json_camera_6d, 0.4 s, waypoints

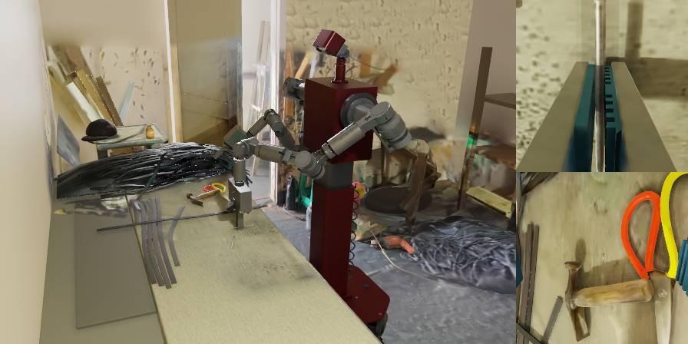R -156 -51 2169, -70 66 28, 68 50 53, 74. L -69 201 1835, -1 94 35, -34 -33 88, 4. Camera 842, 0 -94 -34
{"right": {"position": [-0.156, -0.051, 2.169], "rotation": [-0.212, -0.563, 0.799, 0.682, 0.500, 0.533], "gripper": 0.074}, "left": {"position": [-0.069, 0.201, 1.835], "rotation": [-0.939, 0.115, -0.325, -0.345, -0.329, 0.879], "gripper": 0.004}}

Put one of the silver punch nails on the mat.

{"right": {"position": [-0.156, -0.051, 2.169], "rotation": [-0.212, -0.563, 0.799, 0.682, 0.500, 0.534], "gripper": 0.074}, "left": {"position": [-0.069, 0.208, 1.838], "rotation": [-0.939, 0.113, -0.324, -0.343, -0.328, 0.880], "gripper": 0.022}}
